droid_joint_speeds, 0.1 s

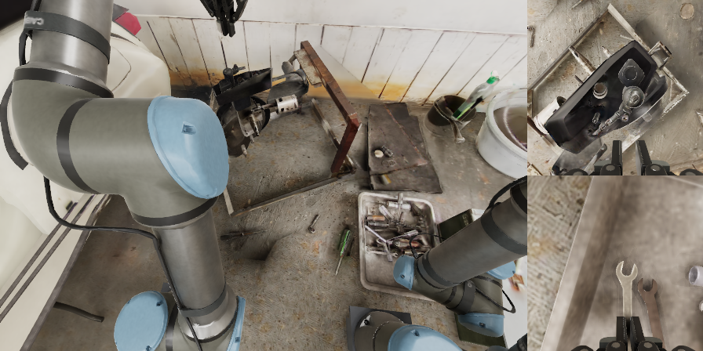R joints -111 -129 -155 9 95 -125, 198 -468 41, -3 13 -99, 97 24 0, 7. L joints -87 -120 -36 -113 89 201, 677 181 625, 0 0 -100, 30 95 0, 14. Camera 73 1 943, 48 11 -87, 11 -99 -6

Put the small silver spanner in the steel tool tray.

[0.00, -0.14, 0.02, 0.12, 0.00, 0.00, 1.00, 0.00, 0.00, 0.00, 0.00, 0.00, 0.00, 0.84]
